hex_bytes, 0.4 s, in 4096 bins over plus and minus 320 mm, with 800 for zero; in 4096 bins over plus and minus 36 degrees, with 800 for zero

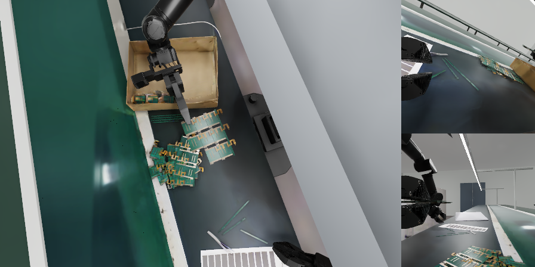R -41 598 161, 36 0 -93, 0 100 0, 3. L 260 713 -256, -88 31 37, 45 81 38, 14. Camera 766, 0 98 20, 100 0 0

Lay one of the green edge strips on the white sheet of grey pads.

800800800800800800FE88A86F377A8088057ECC0A
